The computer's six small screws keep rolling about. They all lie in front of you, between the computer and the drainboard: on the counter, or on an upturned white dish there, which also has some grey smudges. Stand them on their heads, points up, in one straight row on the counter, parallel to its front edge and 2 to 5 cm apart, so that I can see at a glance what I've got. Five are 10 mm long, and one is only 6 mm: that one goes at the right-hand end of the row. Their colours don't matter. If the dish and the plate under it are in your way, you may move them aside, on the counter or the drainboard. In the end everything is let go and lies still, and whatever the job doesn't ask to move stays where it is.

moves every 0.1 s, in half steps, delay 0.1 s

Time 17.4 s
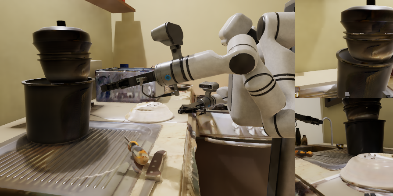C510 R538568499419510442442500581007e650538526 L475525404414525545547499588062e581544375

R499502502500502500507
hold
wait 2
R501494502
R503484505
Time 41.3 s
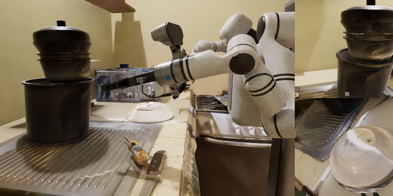C510 R534553510456571445465543583016e620489576 L475525404414525545547499588062e581544375

R449480480522502473500e357454484
R447480475521504475500e358468465
R446486469523506475500
R443486466523508475500
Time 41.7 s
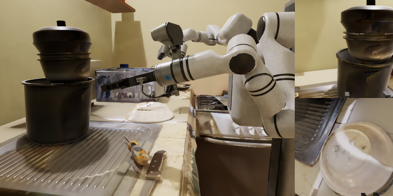C510 R525551507472587459481536591016e592479572 L475525404414525545547499588062e581544375

R444490464525508476500
R447494465525508478500
R471494471516502488500
R477498477513504489500
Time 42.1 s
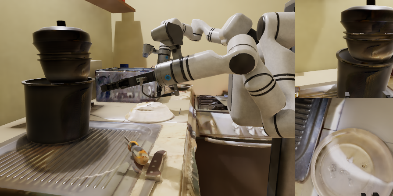C510 R515550502485596476492523597016e568474556 L475525404414525545547499588062e581544375

R475504487516508486500
R473502478516506488500
R484502483511504491500
R487502488510504492500
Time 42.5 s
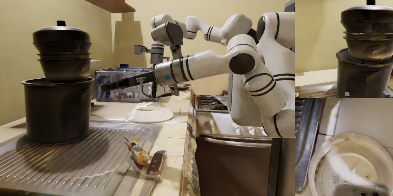C510 R509550500492599487499513599016e558472542 L475525404414525545547499588062e581544375

R488504492512504493500
R491502489510502494500
R492502490508502494500
R491502494508504494500
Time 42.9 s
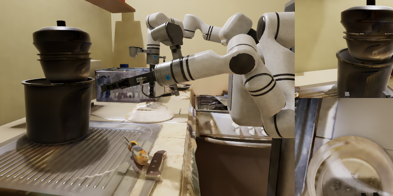C510 R507550498496600494503506600016e554472532 L475525404414525545547499588062e581544375

R492504492507504496500
R493504494507502496500
R495502495505500495500
R499502496503548497500
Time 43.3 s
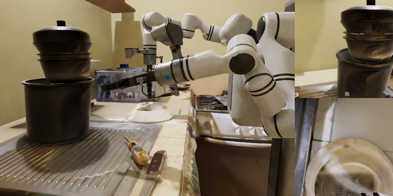C510 R505551497499600499505501600016e552473524 L475525404414525545547499588062e581544375

R501502498502594499500
R502500501500604500500
R503500497500604500500
R502500501500558500500
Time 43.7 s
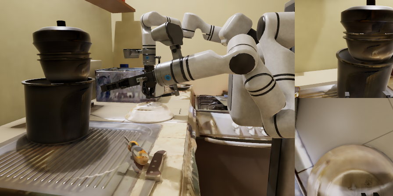C510 R505551497500600500566500575016e551473520 L475525404414525545547499588062e581544375

R502500499500510500500
Re498510499
Re499510498
R503504503
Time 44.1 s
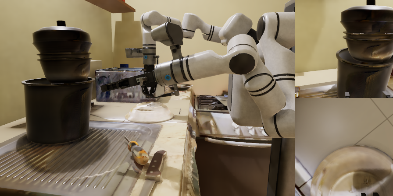C510 R505550497499600500577501564016e551473521 L475525404414525545547499588062e581544375

hold
hold
hold
hold
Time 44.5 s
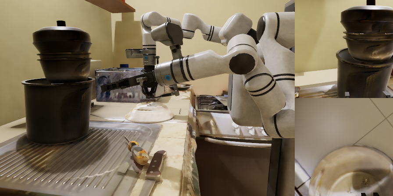C510 R505551497499600500577501564016e551473521 L475525404414525545547499588062e581544375

hold
hold
R494510509
R485520517
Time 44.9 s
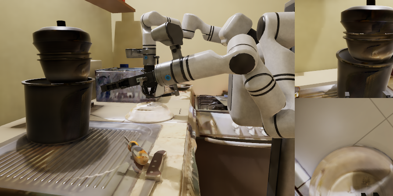C510 R505551497499600500576500564016e551474521 L475525404414525545547499588062e581544375

R482524522
R484524521
R491520512
R496516505
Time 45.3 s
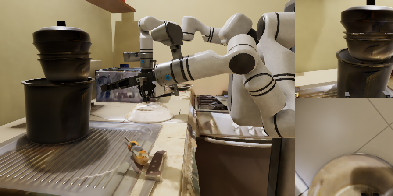C510 R502555501500600500577500564016e551476520 L475525404414525545547499588062e581544375

R498510501
R498508501
R498506499
hold
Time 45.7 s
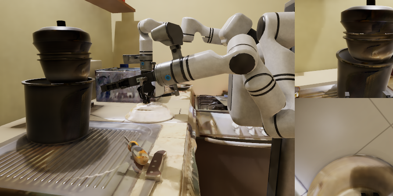C510 R502557501500600500577500564016e550477520 L475525404414525545547499588062e581544375

R499502502500500500489
R499502502500500500489
R499502502500500500495
hold
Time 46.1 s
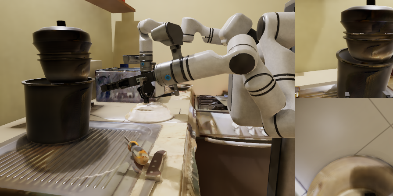C510 R502557501500600500577500564005e550477520 L475525404414525545547499588062e581544375

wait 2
R500494500500500500506
R500486500
R514468485500484500500
R529454469500468500500
R521466477500478500500
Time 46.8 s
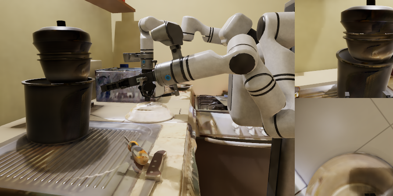C510 R504554499500600500572500570005e551476520 L475525404414525545547499588062e581544375

R506486493
hold
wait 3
R514496510491490510500
R528494518481478518500
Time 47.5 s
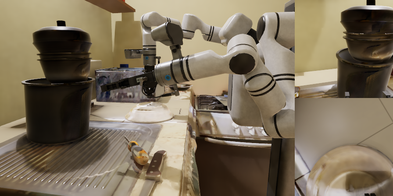C510 R506551497499600499566502575005e553474524 L475525404414525545547499588062e581544375

R536494537480474521500
R537494539481476524500
R541496538481478524500
R545500539483478524500
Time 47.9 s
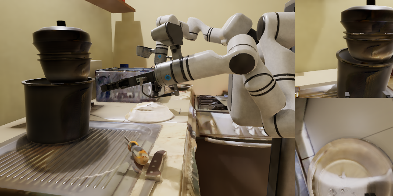C510 R513550501484597483548522585005e564474551 L475525404414525545547499588062e581544375

R547502540485478525500
R547504540486478527500
R547506540488480528500
R547510540490482528500
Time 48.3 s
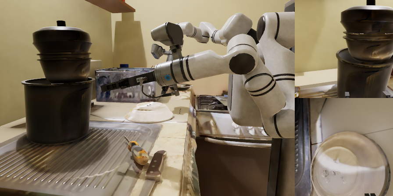C510 R522549507470590468524539589005e586477569 L475525404414525545547499588062e581544375

R546512537490484528500
R548516536490484528500e636536525
R545518533492486529500e634548510
R545522531492488529500
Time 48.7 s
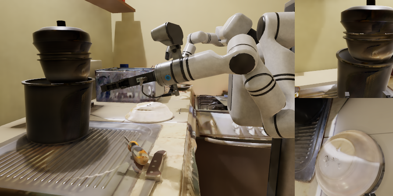C510 R530550513456579457498547588005e612482576 L475525404414525545547499588062e581544375

R541522526492488529500
R537522523492490529500
R530520519493492533500
R524520517493494533500
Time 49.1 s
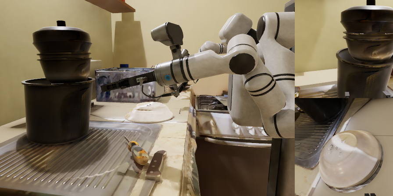C510 R537554518444565449474544586005e636496572 L475525404414525545547499588062e581544375

R522520512493494533500
R518520511495494534500
R514520510497496534500
R510520509498496537500
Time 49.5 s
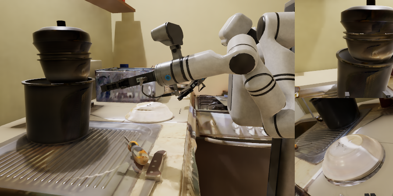C510 R542558521433549444456535583005e650514558 L475525404414525545547499588062e581544375

R507520506498498537500
R503518503498500537500
R501518502500500537500
R499516502501500535500
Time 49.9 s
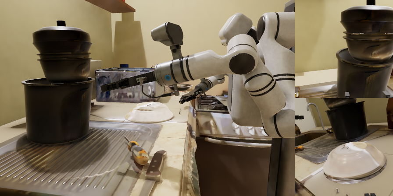C510 R544562522424531442445518582005e652527545 L475525404414525545547499588062e581544375

R498508501498500522500
R498506499499500520500
R498508501503500526500
R498510499502502523500
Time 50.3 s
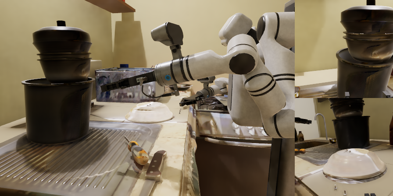C510 R544565522420517442442505581005e649534538 L475525404414525545547499588062e581544375

R496506499499502512500
R498508499
R498506501
R498506499
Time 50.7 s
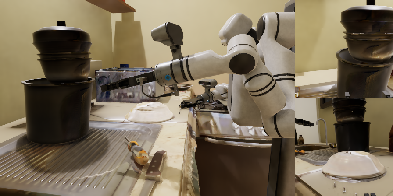C510 R544567522419511442442500582005e646537536 L475525404414525545547499588062e581544375

R498506499
hold
hold
hold
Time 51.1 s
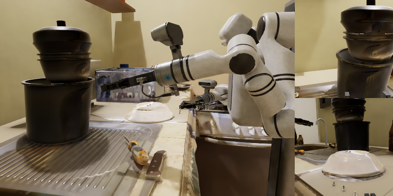C510 R543568522419511443442500582005e646538536 L475525404414525545547499588062e581544375

hold
R500500500500500500514
R500500500500500500508
hold
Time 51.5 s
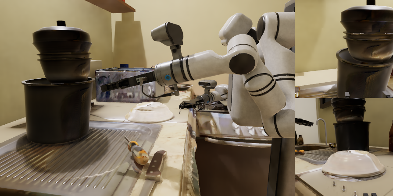C510 R543568522419511443442500582012e646538536 L475525404414525545547499588062e581544375

hold
hold
hold
R502490501
R504480501
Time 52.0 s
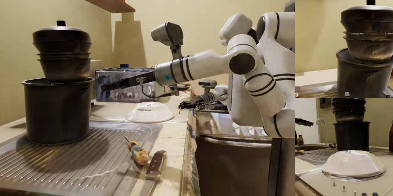C510 R543567522419511442442500582014e646537536 L475525404414525545547499588062e581544375

R503478503514494494500
R503480505527490485500
R501480502534486482500
R500480500534484482500
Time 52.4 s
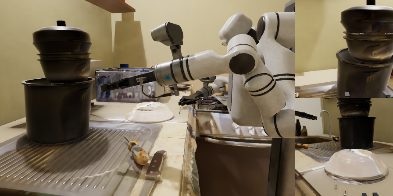C510 R544563522423523440438496578014e649533541 L475525404414525545547499588062e581544375

R495476496533482484500
R493474494533480484500
R489474489533478486500
R483476487535478487500
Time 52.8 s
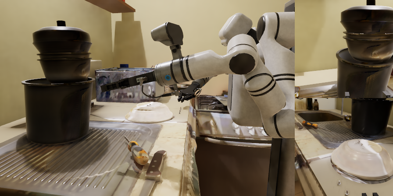C510 R542558520435545439428489568014e647522555 L475525404414525545547499588062e581544375

R476476481535478487500
R471476476534476489500
R464478472536476491500
R461478469536478491500
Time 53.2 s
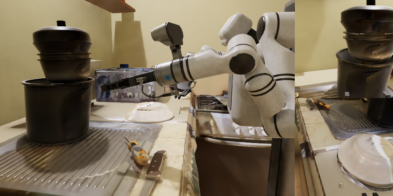C510 R538554516450565443417484554014e631510570 L475525404414525545547499588062e581544375

R454478463536476491500
R449480459535476493500
R443480458535476495500e340448485
R442480455533476494500
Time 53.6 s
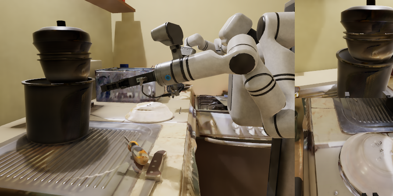C510 R529552509464581454409481537014e604497575 L475525404414525545547499588062e581544375

R460484464519484497500
R461486462518486496500
R455498461523486492500
R458488457518486496500
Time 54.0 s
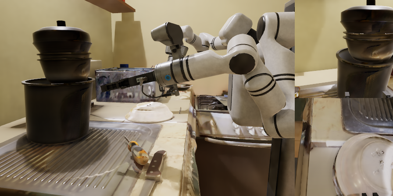C510 R520551502473590465405481523014e580490567 L475525404414525545547499588062e581544375

R460492458518486495500
R451498458525484492500
R460494456518486495500
R468496458516486494500
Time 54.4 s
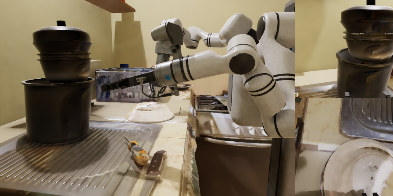C510 R511550495480595477402482511014e563484552 L475525404414525545547499588062e581544375

R467502468519488493500
R468500464516488494500
R480500474512492495500
R485502479510494494500
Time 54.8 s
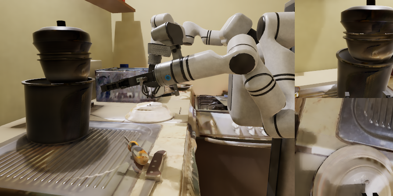C510 R504550489486598487401486501014e554480536 L475525404414525545547499588062e581544375

R486502484510492494500
R488502482509494496500
R490502485507496496500
R491502489507496498500
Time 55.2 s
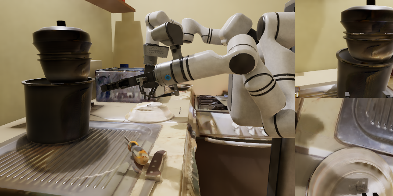C510 R501550486490599493401489495014e551478524 L475525404414525545547499588062e581544375

R492500492505496497500
R494500490505496497500
R494502490505498497500
R494502490505496497500
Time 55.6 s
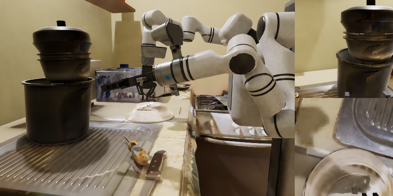C510 R499550484492600496401491492014e550477516 L475525404414525545547499588062e581544375

R497500495506452500500
R501500496508406502500
R502500499508396502500
R502500499508398502500
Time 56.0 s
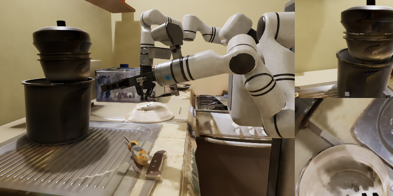C510 R498550484492600498416492447014e550476511 L475525404414525545547499588062e581544375

R501500498508398500500
R501500498508396500500
R503500497508396502500e500506494
R502500499508396502500
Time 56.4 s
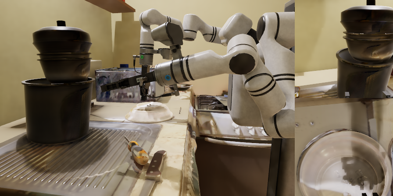C510 R498550483492600498481497402014e550476509 L475525404414525545547499588062e581544375

R501502502504444501500
R502502501500490500500
hold
hold
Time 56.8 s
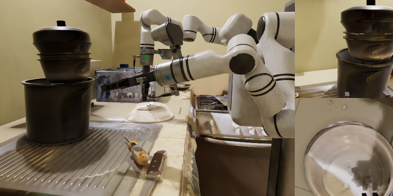C510 R499551483492600498517500401014e550477509 L475525404414525545547499588062e581544375

hold
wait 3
R508510500502500494500
R518520503503502490500
R525524501503502488500
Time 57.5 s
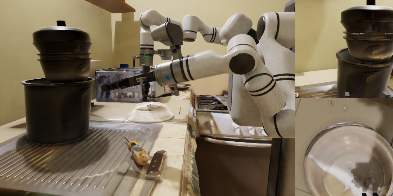C510 R500552484494600498516499401014e550478508 L475525404414525545547499588062e581544375

R526526503503500488500
R516520500504500495500e499512496
R506516500
R499512502
